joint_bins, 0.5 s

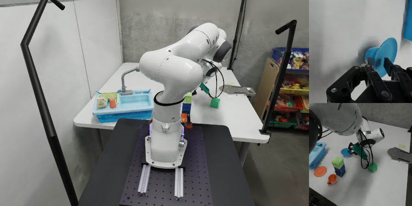R joints -36 71 23 -71 16 114 -41, 638 -77 52, -11 68 -72, -11 72 69, 33. Camera -662 -32 725, 86 11 -50, 13 -99 0

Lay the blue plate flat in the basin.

128 128 127 128 128 128 128 0
